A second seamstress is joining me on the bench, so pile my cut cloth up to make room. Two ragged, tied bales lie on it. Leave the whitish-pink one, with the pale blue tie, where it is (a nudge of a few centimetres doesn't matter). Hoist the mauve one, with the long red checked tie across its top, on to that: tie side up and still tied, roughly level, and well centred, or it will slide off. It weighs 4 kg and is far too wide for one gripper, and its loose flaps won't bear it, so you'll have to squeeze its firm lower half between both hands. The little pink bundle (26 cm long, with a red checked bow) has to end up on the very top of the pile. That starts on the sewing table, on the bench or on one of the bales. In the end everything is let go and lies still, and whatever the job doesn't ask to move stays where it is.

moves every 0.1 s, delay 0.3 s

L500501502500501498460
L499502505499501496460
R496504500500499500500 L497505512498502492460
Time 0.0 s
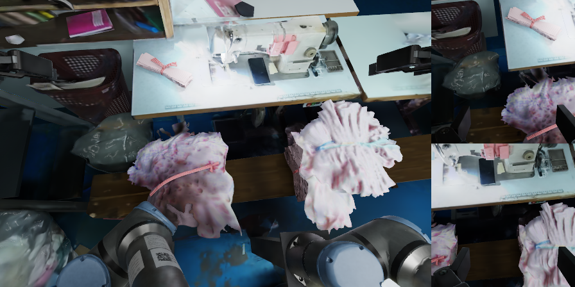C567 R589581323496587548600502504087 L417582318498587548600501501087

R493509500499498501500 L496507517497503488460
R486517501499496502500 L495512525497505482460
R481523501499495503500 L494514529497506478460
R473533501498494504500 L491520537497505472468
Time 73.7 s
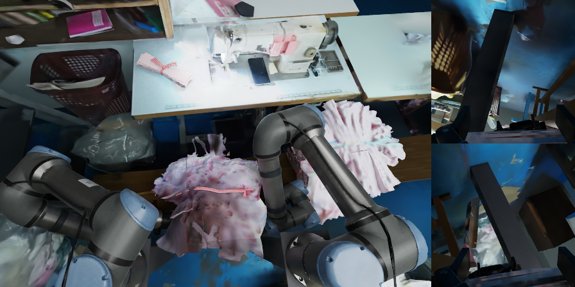C567 R539767262421546459521459411087 L485767256584553488497526597087

R500502499
hold
hold
hold
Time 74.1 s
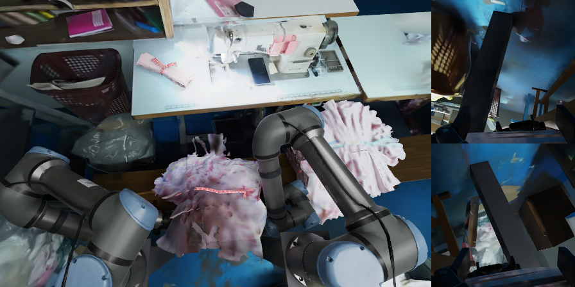C567 R539767261420545460522460411087 L485767256584554489497525597087

hold
hold
hold
hold
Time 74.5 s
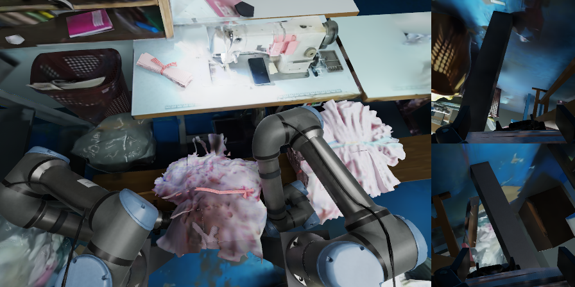C567 R539767261421546460522460411087 L485767256584554489497525597087

L500499500500501500500
L501498499
R501500501 L501498498499501499500
R502501501501499500500 L503497495498501499500
R502501502 L504496493497501499500
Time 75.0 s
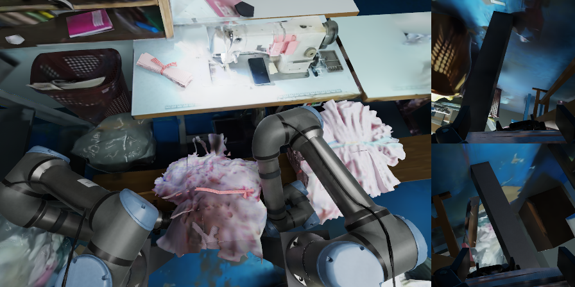C567 R539767261421546460522460411087 L485767256583554488498525597087

R501500502 L504497495
R501500502 L504496495
R502500502501500500500 L504495495499501498500
R502500502 L504495493
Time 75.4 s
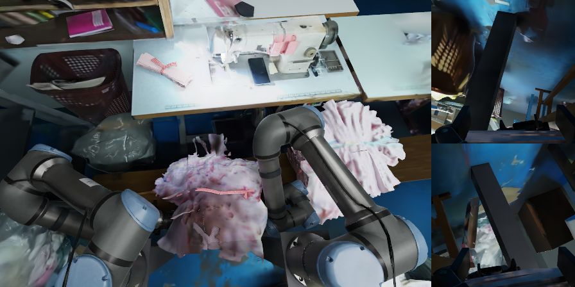C567 R539768261421546459523461411087 L485767255583553486499527596087

R502500502502500501500 L504495494498501498500
L504496495
R501500502 L504496496498501499500
L504496496
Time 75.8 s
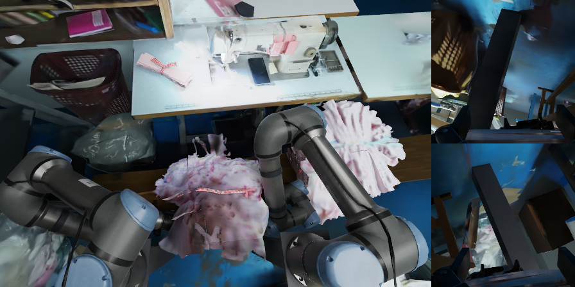C567 R540768262421546460523461411087 L486766253584552485500528596087

R501500502 L504496496
R501500502501500500500 L502497497499500499500
R501500502 L503497496
L503497497
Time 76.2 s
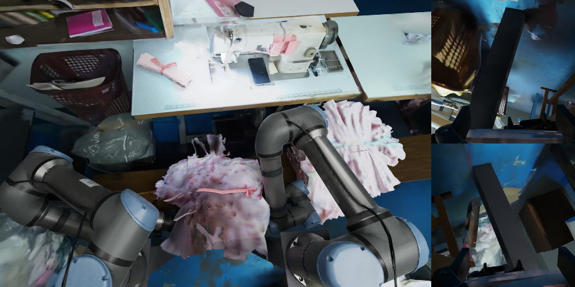C567 R540768262421546460523462410087 L487765252584551483501530596087

L503497497499500499500
R501500501501500500500 L503497497
L503497497498501499500
L503496497
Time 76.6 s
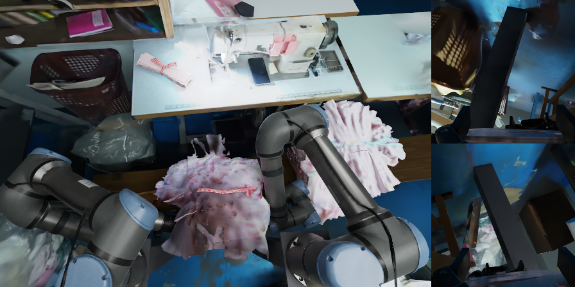C567 R540768263421546460523463410087 L487765251584551483501530595087

R501500501 L502496497
R501500501501500501500 L502497497
L502498498
R500500501 L503498498
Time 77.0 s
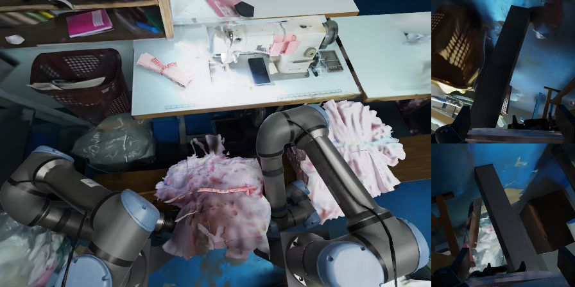C567 R541769263421547461523464410087 L488764250584550481502532595087

R500500501 L503497498499501499500
L502497498
L502497498
hold
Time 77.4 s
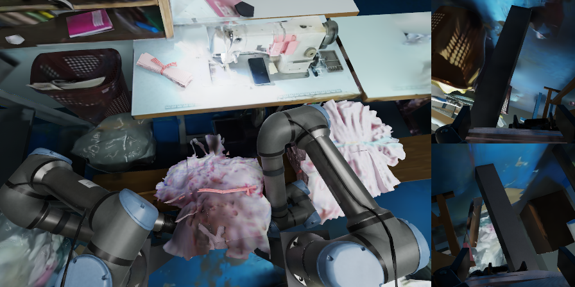C567 R541769263421547461523464410087 L488764250584550481502532595087

hold
hold
hold
hold
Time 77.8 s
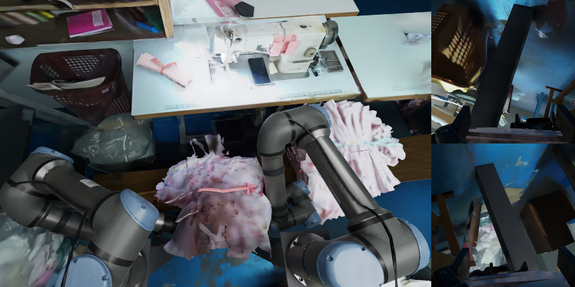C567 R541769263420546461524464410087 L488763249585549480503533594087

hold
L501500499
L501501499
R500499501501500501500
L500503500500500501500
R499498501 L499505500500500502500
R498497500501501502500 L499508500500500503500
R497497500501501503500 L498509501500500503500
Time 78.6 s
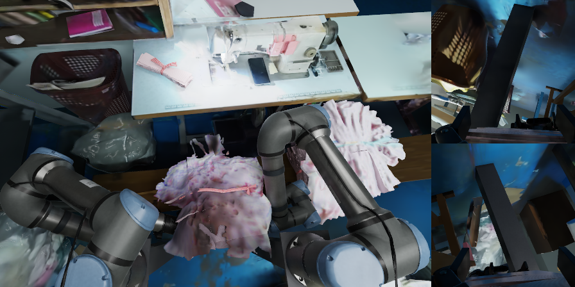C567 R541769263420546461524465409087 L489763249585549480503533594087

R498497499501501503500 L498509501501501504500
R498498499 L497509501501501504500
R499498499 L497509501501500504500
R499498498499501501500 L498507502501499503500
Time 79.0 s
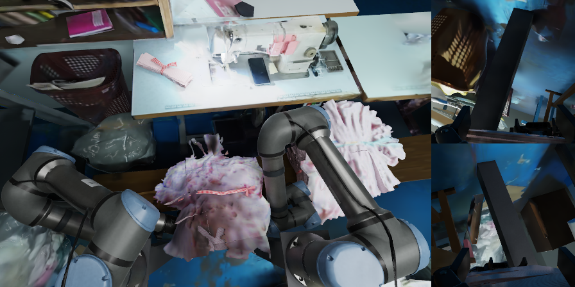C567 R541768263419545462524467409087 L489765249583551480503533594087

R500498498 L498508503502499504500
R500498498500500502500 L499506504502499503500
L499505503
R500498499 L498504504501499502500
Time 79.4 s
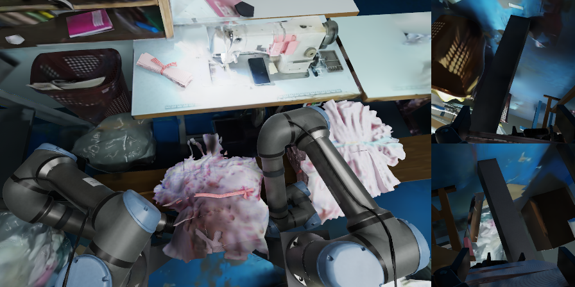C567 R540768263418544463524467409087 L488768249581555480502532595087

R499498500 L498505504501499503500
R499498499 L498505504502499503500
L499504503
L499503503
